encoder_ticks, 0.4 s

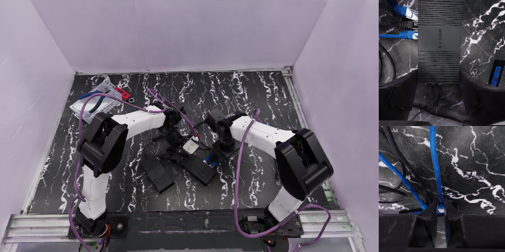R joints 32 98 63 -54 7 88, 237 -135 33, 7 -11 -99, -82 -58 0, 9. L joints -37 121 86 -58 47 94, 245 -6 28, -48 -56 -67, -77 64 1, 65. Camera -117 -14 843, 53 -1 -84, -2 -100 0
2417,3160,2760,1429,2125,3046,9,1631,3429,3029,1385,2582,3113,65

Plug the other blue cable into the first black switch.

2423,3158,2761,1446,2125,3063,0,1629,3453,3018,1390,2521,3104,40
